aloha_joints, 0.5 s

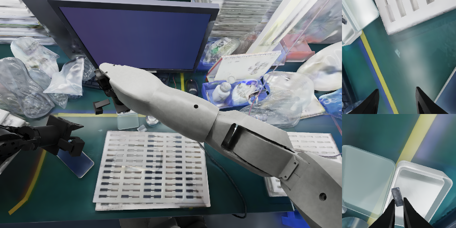R joints -31 -18 51 76 52 -35 85, 557 -37 35, -3 1 -100, 100 9 -3, 10. L joints 33 53 -65 -104 -32 1 50, 498 142 91, 24 -36 -90, -66 62 -42, 43. Torso joints -240. Base. Camera 264 -91 597, 34 -19 -92, -36 -93 6
[0.569, 0.926, -1.138, -1.812, -0.563, 0.022, 0.872, 0.48, -0.540, -0.320, 0.892, 1.330, 0.903, -0.606, 1.491, 0.11, -0.240, 0.000, 0.000, 0.000]

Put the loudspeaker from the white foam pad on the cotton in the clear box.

[0.569, 0.926, -1.138, -1.812, -0.563, 0.022, 0.872, 0.48, -0.555, -0.324, 0.884, 1.328, 0.902, -0.606, 1.485, 0.06, -0.240, 0.000, 0.000, 0.000]
